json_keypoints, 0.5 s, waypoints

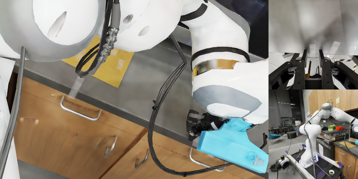R 263 -456 166, 1 0 -100, -39 -92 0, 30. Camera 3 2 1008, 39 -33 -86, -13 -95 30
{"arm": {"points": [261.8, -455.9, 286.5, 272.7, -432.7, 166.6, 252.9, -478.8, 166.4]}}

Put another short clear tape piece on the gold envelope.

{"arm": {"points": [261.8, -454.1, 273.6, 271.3, -430.5, 153.7, 251.4, -476.7, 153.5]}}
